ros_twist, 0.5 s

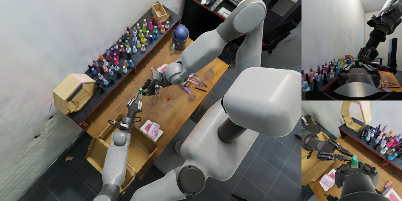R 439 -2 298, 41 38 -83, 67 -74 0, 29. L 438 6 337, 34 -94 -3, -94 -34 0, 15. Camera 172 245 1330, 18 -22 -96, -77 -63 0

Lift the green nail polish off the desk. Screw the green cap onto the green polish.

right_twist: {linear: {x: -0.001, y: -0.001, z: -0.001}, angular: {x: -0.01, y: 0.01, z: 0.72}}
right_gripper: {position: 0.013}
left_twist: {linear: {x: 0.010, y: 0.002, z: -0.003}, angular: {x: -0.01, y: 0.01, z: -0.73}}
left_gripper: {position: 0.000}
